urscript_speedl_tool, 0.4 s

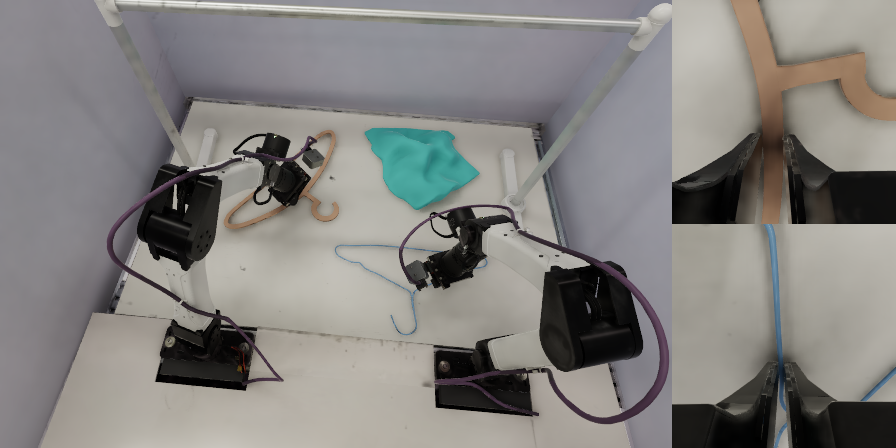R 288 840 292, -24 97 -8, -35 -1 93, 3. L -103 838 518, 38 86 33, 66 0 -75, 14. Camera 856, 2 89 46, 100 -2 0

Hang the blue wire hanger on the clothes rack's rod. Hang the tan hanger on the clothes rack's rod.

speedl(in_tool([0.020, -0.003, -0.075, 0.02, 0.00, 0.00]), a=5) # right
rq_move(255) # right
speedl(in_tool([0.047, 0.001, -0.070, 0.00, 0.03, -0.01]), a=5) # left
rq_move(255) # left
